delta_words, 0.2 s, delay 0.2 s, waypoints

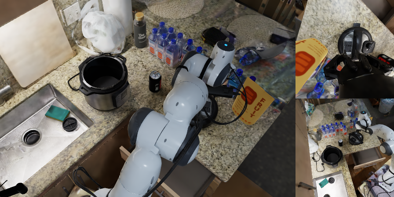R 282 1131 777, -1 100 0, -99 -1 16, 43. Camera 1422, -1 83 56, 100 1 0

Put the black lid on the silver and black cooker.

R left 42 down 9 away 10 ccw 1 tipright 1 open 16
